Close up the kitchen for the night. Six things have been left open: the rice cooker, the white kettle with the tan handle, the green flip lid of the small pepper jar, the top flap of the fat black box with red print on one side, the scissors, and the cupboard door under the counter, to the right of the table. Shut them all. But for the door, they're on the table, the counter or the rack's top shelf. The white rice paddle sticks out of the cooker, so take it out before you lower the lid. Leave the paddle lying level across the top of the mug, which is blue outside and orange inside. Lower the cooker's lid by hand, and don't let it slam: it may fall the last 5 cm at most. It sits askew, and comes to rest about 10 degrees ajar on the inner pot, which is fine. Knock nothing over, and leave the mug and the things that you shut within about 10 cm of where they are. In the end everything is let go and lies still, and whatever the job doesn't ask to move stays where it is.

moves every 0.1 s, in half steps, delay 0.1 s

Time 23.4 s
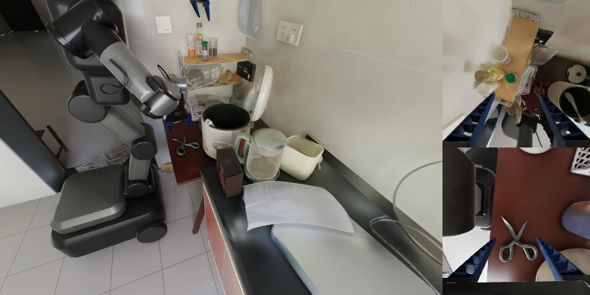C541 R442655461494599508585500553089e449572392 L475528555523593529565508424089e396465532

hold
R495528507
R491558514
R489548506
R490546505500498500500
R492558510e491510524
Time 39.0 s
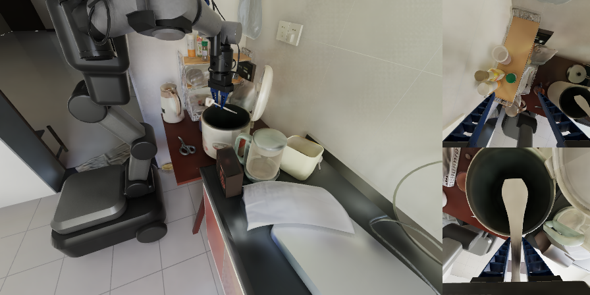C541 R500598428498600497579500439024e468505379 L475528555523593529565508424089e396465532

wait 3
R483500517518498498490
R464502533533498498490
R450502541529498496490
R449500549520496493490
R448496557517494489490
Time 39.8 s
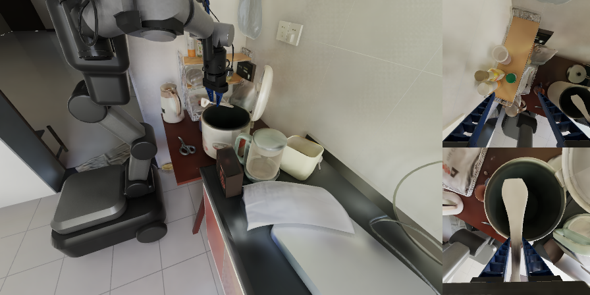C541 R494598436502599516580508440024e465505372 L475528555523593529565508424089e396465532

R466498534508496495490
R470502538503494493490
R469504552502496488490
R453506566502494488490
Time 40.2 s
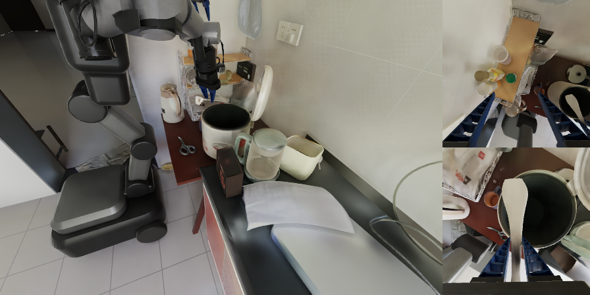C541 R487597445508597521581506442024e465505372 L475528555523593529565508424089e396465532

R469506542501496492490e514516525
R472514541499494491490e518524531
R471526549500498489490
R457532561500496489490
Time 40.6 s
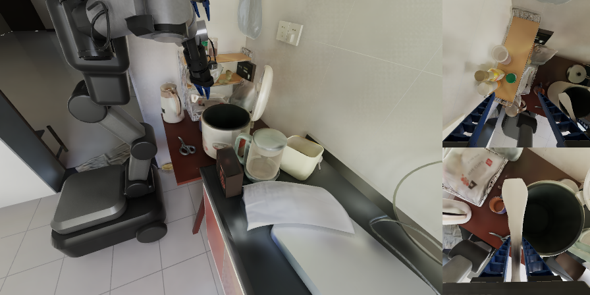C541 R482599455516596523582500443024e468507379 L475528555523593529565508424089e396465532

R470522538498498493490
R475532531500498494490
R481546538504500491490e512570535
R468558544504498491490e509616531
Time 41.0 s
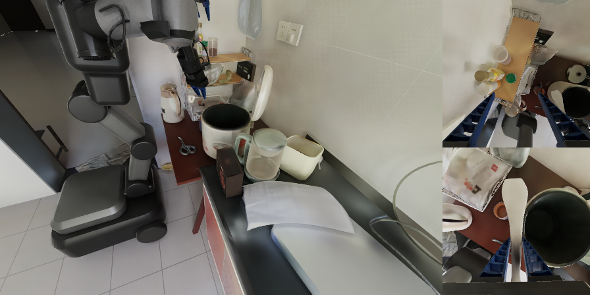C541 R478605465524594524582494443024e472513389 L475528555523593529565508424089e396465532

R473540530
R475546525504502500490
R489556528508504495490e481608504
R476572529510504497490e471622504
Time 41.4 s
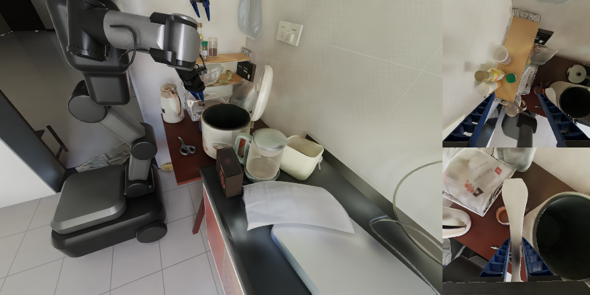C541 R475613472529591528582491443024e472530393 L475528555523593529565508424089e396465532

R478552517506504500490
R482552514506502500490
R493560519510504495490
R485574516511504500490e450592485
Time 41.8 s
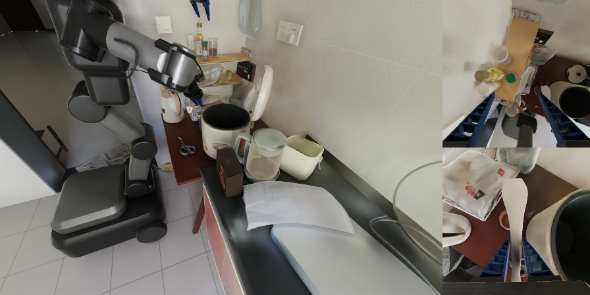C541 R473624477533588534580493441024e467547394 L475528555523593529565508424089e396465532

R484556509508502501490e453576482
R488546504507504503490
R493540508508502501490
R494540504506502500490e455550483
